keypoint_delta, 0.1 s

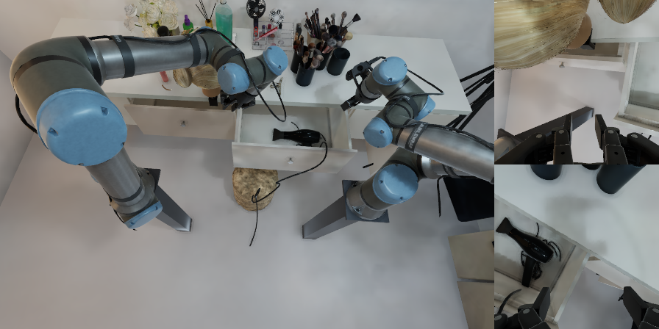R 445 797 616, 14 91 39, 86 -30 41, 88. L -56 773 566, -45 88 15, 89 44 10, 32. Camera 935, 1 92 39, 100 -2 0

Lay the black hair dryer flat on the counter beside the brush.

R493516499504501498500498503 L487493491507503503499500502
